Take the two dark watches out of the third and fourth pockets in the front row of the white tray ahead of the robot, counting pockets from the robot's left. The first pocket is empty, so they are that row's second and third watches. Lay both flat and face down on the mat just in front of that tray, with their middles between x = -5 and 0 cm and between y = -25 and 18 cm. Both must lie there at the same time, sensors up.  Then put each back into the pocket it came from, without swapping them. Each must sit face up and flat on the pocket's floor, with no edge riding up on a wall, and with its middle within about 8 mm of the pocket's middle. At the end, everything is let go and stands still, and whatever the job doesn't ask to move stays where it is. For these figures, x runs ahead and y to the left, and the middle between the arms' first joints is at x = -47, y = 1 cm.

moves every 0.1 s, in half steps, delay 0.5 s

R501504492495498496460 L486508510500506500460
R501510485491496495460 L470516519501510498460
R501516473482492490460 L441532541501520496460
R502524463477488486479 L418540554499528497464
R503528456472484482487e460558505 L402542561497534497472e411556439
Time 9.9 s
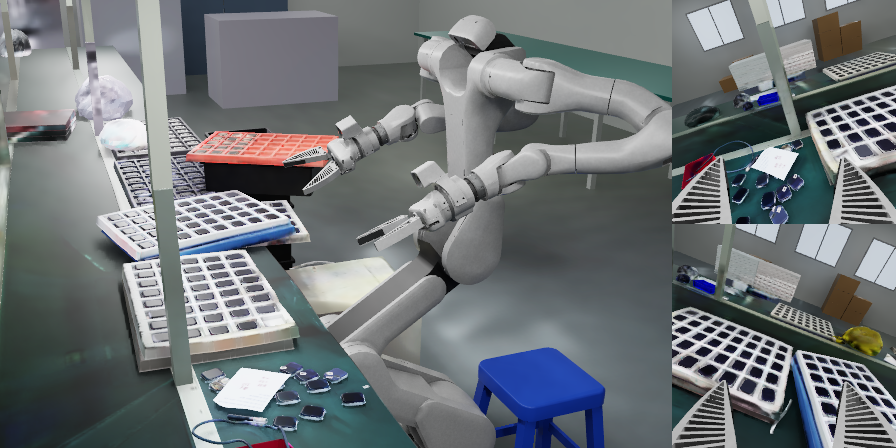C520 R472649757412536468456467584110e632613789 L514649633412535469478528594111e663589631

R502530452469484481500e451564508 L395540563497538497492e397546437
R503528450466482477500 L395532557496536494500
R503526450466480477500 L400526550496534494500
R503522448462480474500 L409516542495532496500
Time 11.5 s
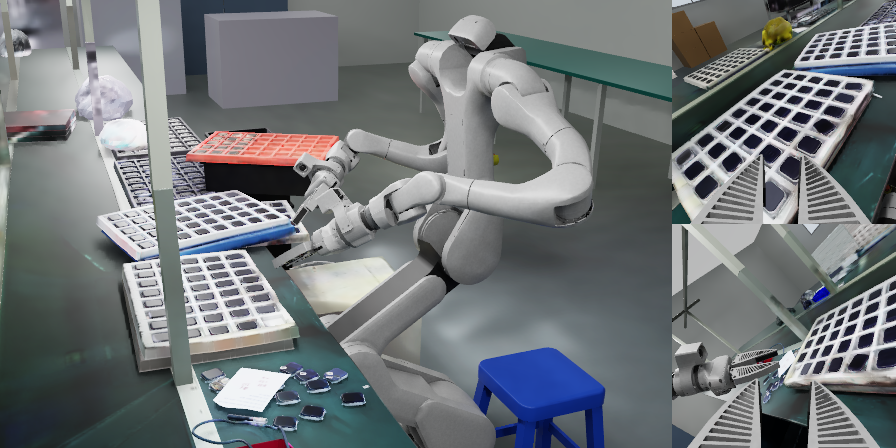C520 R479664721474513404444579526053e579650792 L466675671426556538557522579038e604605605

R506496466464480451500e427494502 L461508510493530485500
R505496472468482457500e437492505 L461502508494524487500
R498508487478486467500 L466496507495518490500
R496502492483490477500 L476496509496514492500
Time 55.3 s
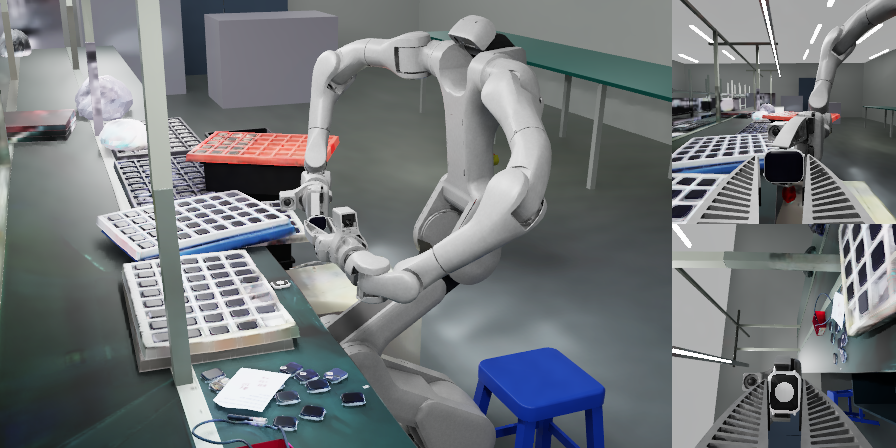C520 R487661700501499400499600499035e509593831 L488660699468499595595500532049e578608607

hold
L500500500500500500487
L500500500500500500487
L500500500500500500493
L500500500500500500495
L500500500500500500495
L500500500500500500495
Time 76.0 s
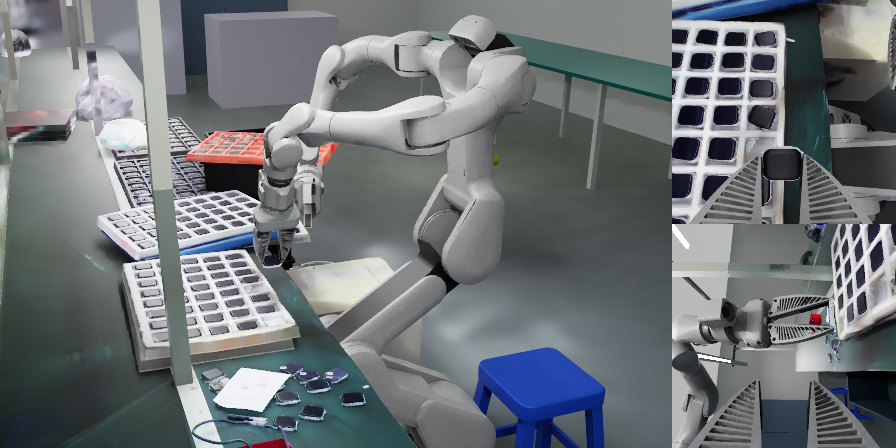C520 R482661714502500400499600500052e513591835 L458681687493596527595498532041e533570629

L485536514486500497500
L493540514
L501528504
L501512503
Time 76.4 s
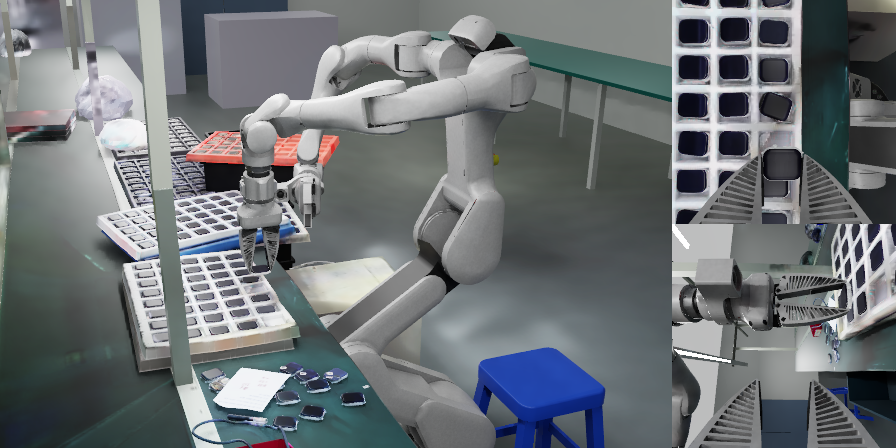C520 R482661714502500400499600500052e513591835 L453687687499600507595498532041e522568649

Le500494506
hold
L496496501
L497498501
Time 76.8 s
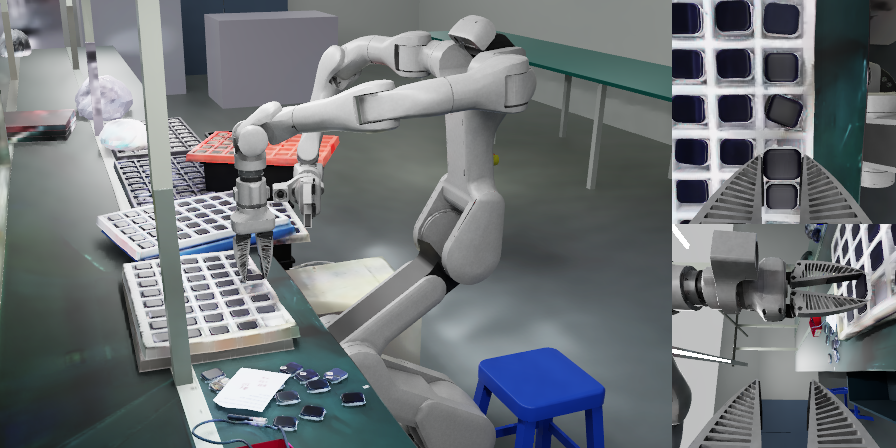C520 R482661714502500400499600500052e513591835 L451693689501600502595499532041e519571662

hold
hold
hold
hold
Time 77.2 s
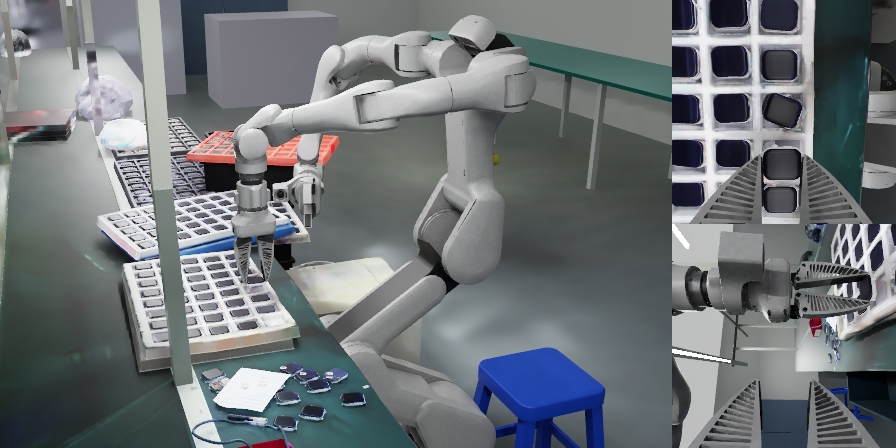C520 R482661714502500400499600500052e513591835 L451693689501600501595499532041e519571662

hold
hold
L498506499
L496512499
L497516501
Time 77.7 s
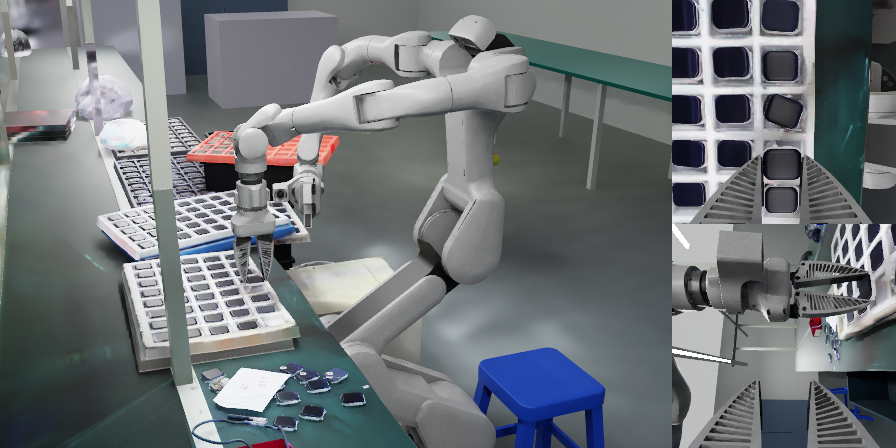C520 R482661714502500400499600500052e513591835 L451693689501600501595499532041e519571662

L501512503
L502510501
L501512498
L500512500
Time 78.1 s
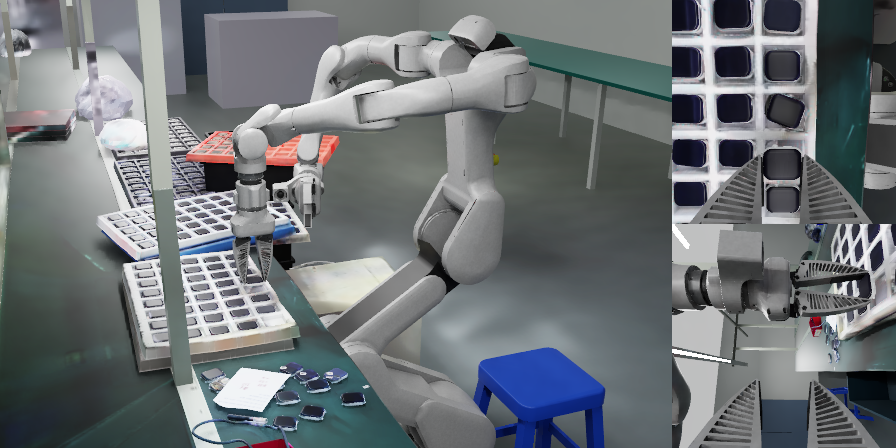C520 R482661714502500400499600500052e513591835 L450694689500600501595499533041e519571663

L500512500
L500512500e500498513
L501510498e499496510
L495498502
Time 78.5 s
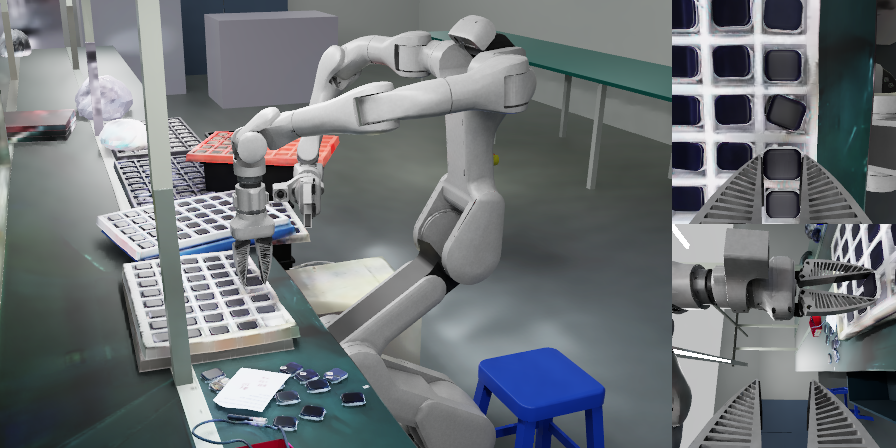C520 R482661714502500400499600500052e513591835 L450696689501600502594499533041e519572664

L497498501
hold
hold
hold
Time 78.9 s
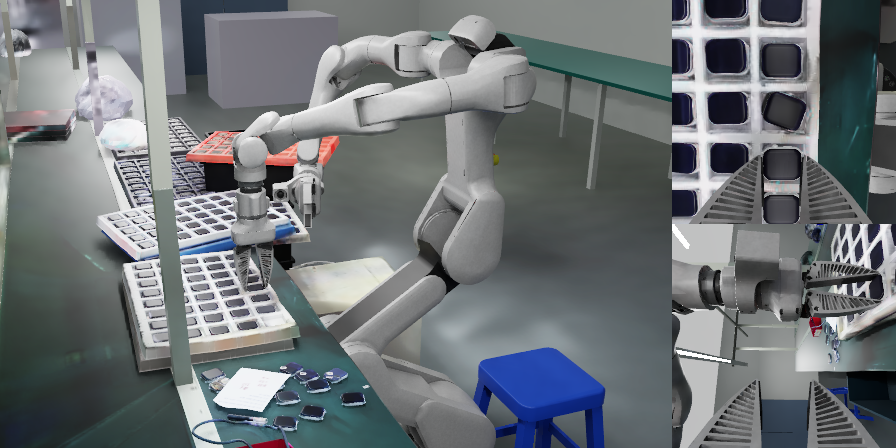C520 R482661714502500400499600500052e513591835 L450698688501600501595499533041e519573665

hold
L502500501
L504500501
hold
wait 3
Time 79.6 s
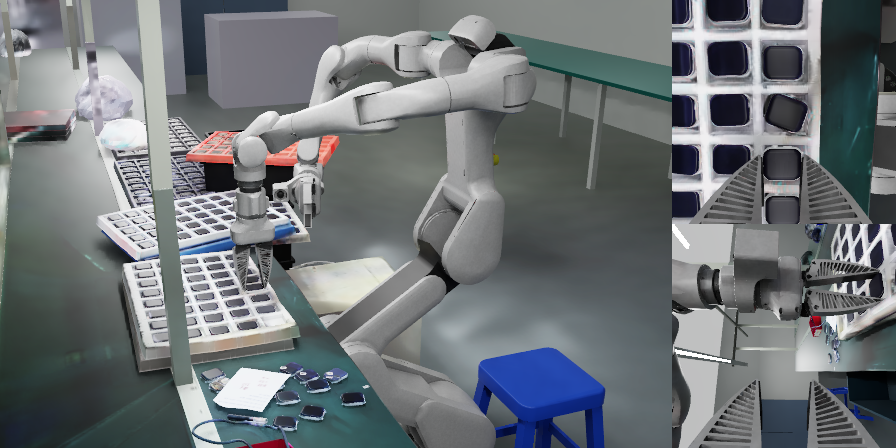C520 R482661714502500400499600500052e513591835 L450698689501600501595499532041e519572665

L500500500500502500514
L500500500500502500506
hold
hold
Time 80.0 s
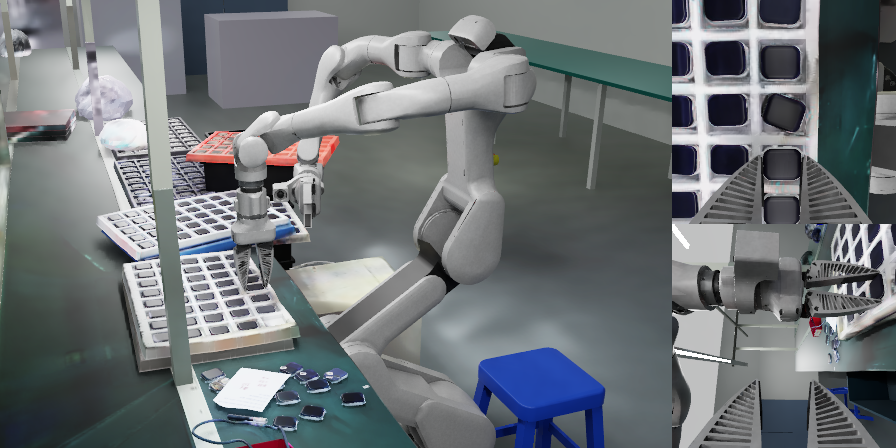C520 R482661714502500400499600500052e513591835 L450698689501600501595499532041e519572665

hold
hold
hold
hold
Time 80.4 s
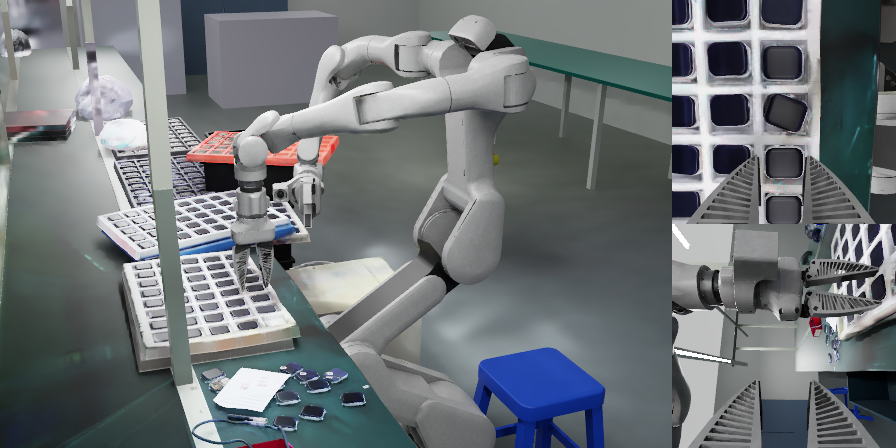C520 R482661714502500400499600500052e513591835 L450698689500600501595499532048e519572665

hold
L500490500
L500478500
L498454499
L496436499
L496438499
L496448499
L498470499
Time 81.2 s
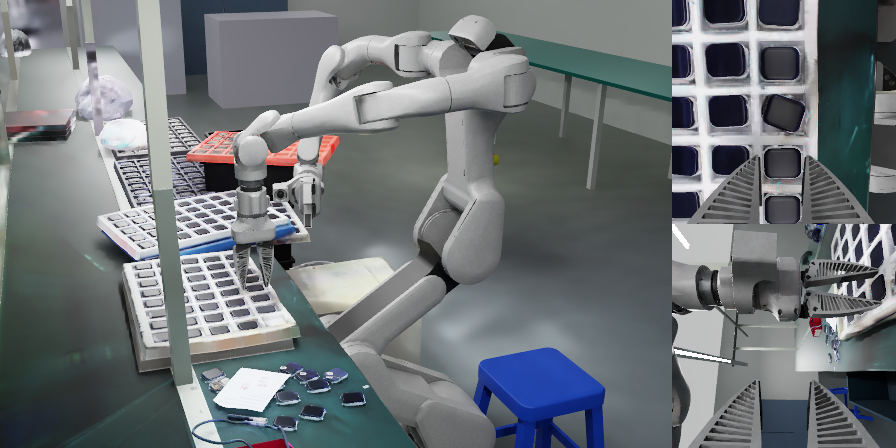C520 R482661714502500400499600500053e513591835 L451695689501600501595499531047e519570664

L497486501
hold
hold
hold
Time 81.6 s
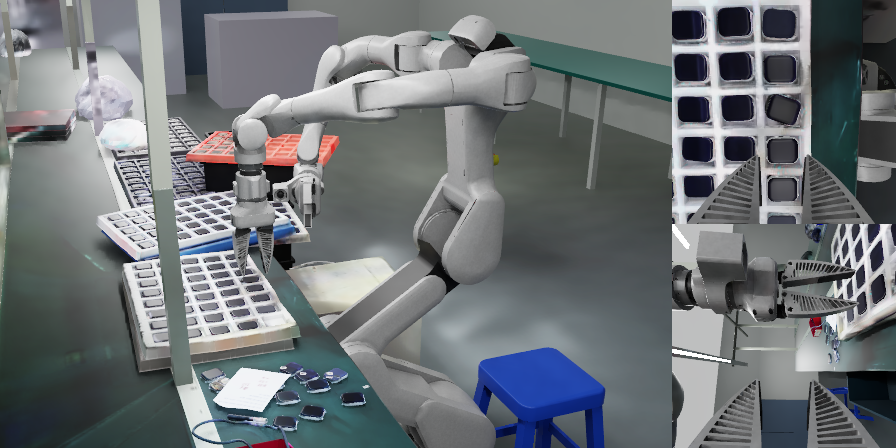C520 R482661714502500400499600500053e513591835 L451686689501600501595499531047e519565662

hold
hold
hold
hold
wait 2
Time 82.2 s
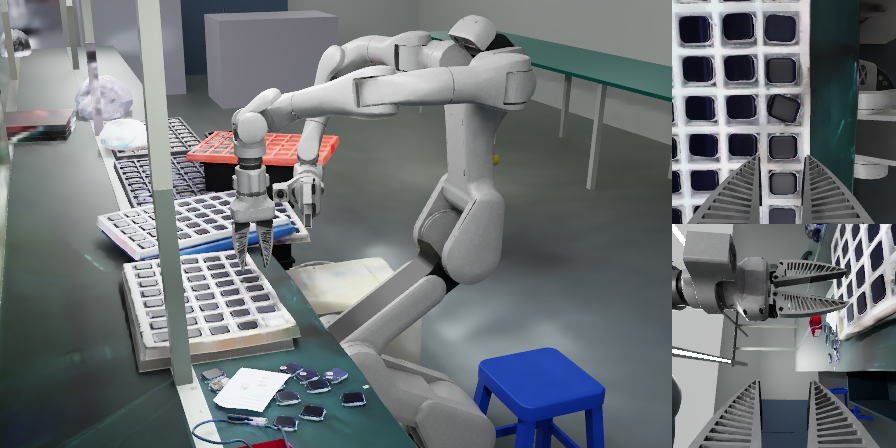C520 R482661714502500400499600500053e513591835 L451684689501600501595499531047e520563662

hold
hold
hold
hold
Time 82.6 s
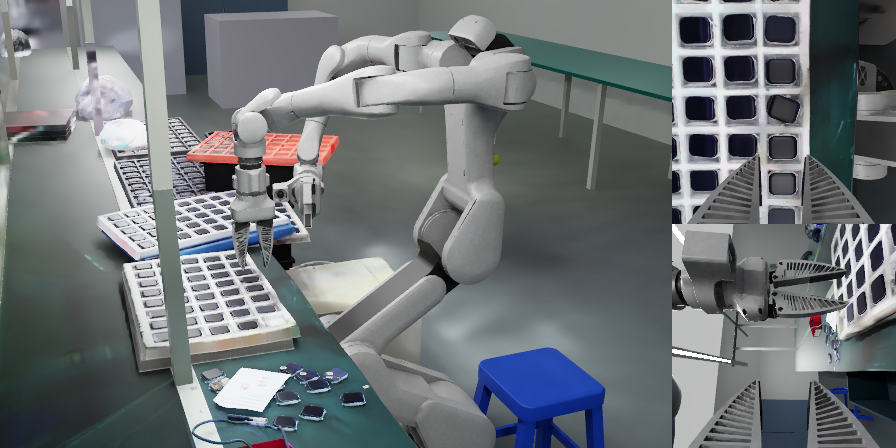C520 R482661714502500400499600500053e513591835 L451684689501600501595499531047e520563662

done
